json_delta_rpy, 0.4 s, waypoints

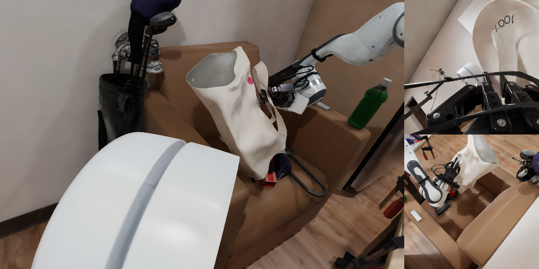R 590 38 167, 0 90 43, 69 31 -65, 16. Camera 279 680 482, 53 -60 -60, -70 -71 9

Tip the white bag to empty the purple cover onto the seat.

{"arm": {"position": {"x": 9.9, "y": 55.1, "z": 76.9}, "rotation": {"roll": -19.5, "pitch": 10.8, "yaw": 2.7}, "grip": 0.00}}
